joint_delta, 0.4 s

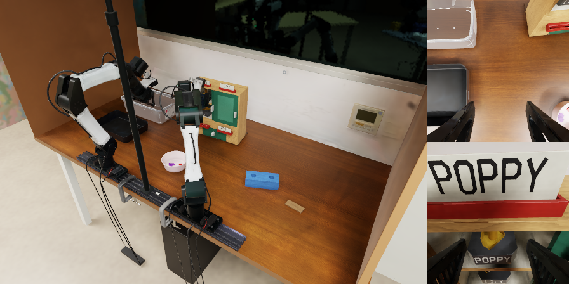R joints 42 117 81 23 35 9, 495 70 237, 98 11 -18, 11 -99 -3, 70. L joints 0 68 66 -58 -1 -1, 290 248 232, 50 1 -87, 0 -100 -1, 56. Camera -598 -742 901, 67 47 -57, 57 -82 -1

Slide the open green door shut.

R557392337524546515499 L500500500500500500501
